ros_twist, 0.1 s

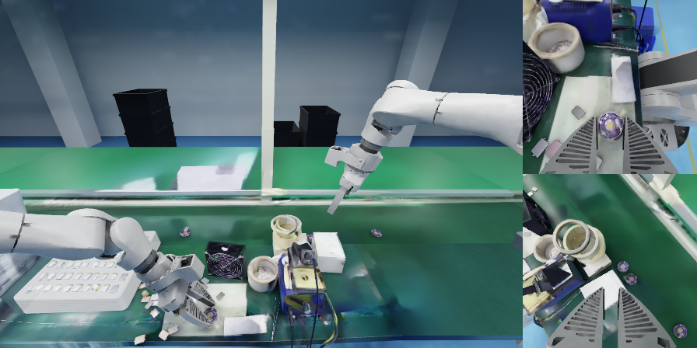R 470 -220 218, 15 22 -96, 82 -57 0, 23. L 232 176 26, 3 -49 -87, -100 -5 0, 45. Base. Camera -123 27 652, 89 0 -46, 0 -100 0

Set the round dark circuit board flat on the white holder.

right_twist: {linear: {x: 0.000, y: 0.000, z: 0.000}, angular: {x: 0.00, y: 0.00, z: 0.00}}
right_gripper: {position: 0.023}
left_twist: {linear: {x: 0.000, y: 0.000, z: 0.000}, angular: {x: 0.00, y: 0.00, z: 0.00}}
left_gripper: {position: 0.054}
cmd_vel: {linear: {x: 0.000, y: 0.000}, angular: {z: 0.00}}
